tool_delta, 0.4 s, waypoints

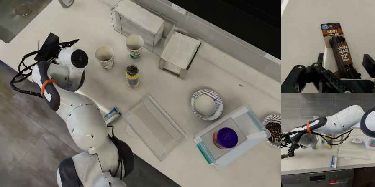R -421 926 519, -58 70 41, 46 -14 88, 73. Camera 959, 0 94 33, 100 -1 0

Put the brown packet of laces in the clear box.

R499505515498501500501
